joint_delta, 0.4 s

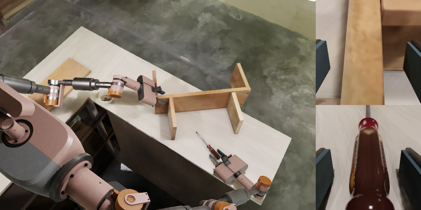R joints 146 -53 -140 -7 -46 -92 62, 527 -507 15, 34 86 -38, 93 -37 0, 46. L joints -126 -107 152 -71 -11 58 -19, 583 -133 169, 46 -54 -71, -76 -65 0, 52. Camera -19 -521 1362, 40 28 -87, 57 -82 0

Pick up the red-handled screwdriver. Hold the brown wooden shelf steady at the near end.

R501497513506489497498492 L500499500502500498500492
